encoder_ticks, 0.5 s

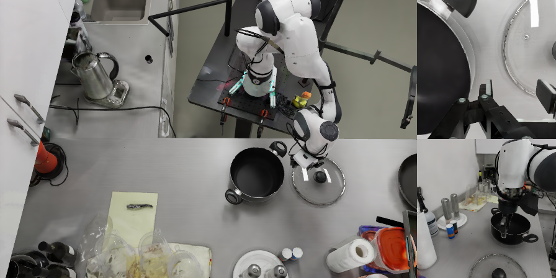R joints 18 12 19 -131 -12 141 32, 418 315 167, 0 -4 -100, -25 97 -4, 55. Camera 1078 138 1518, -43 -16 -89, -35 94 0
2256,2187,2263,555,1914,3651,2407,55

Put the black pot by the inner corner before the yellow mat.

2230,2164,2244,533,1908,3661,2368,55
